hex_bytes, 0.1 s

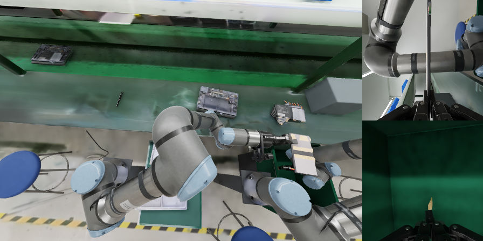R 786 1036 1, -21 98 2, 97 21 -9, 1. L 506 549 108, 100 1 -9, -1 100 0, 6. Camera 752, 1 93 35, 100 -1 0

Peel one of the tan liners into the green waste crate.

8067B671083D7FC801CEF800800800800800800FFE
